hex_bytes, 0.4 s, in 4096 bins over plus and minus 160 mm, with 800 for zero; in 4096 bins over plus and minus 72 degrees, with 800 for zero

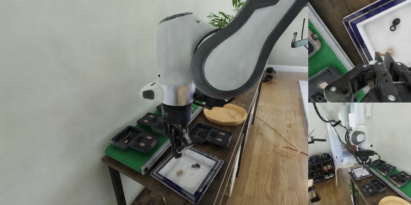R 41 333 374, -1 100 1, 39 2 -92, 11. Camera 390, -3 42 91, 100 7 0

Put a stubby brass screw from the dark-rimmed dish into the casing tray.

B8B4428017F77FFC04FF3
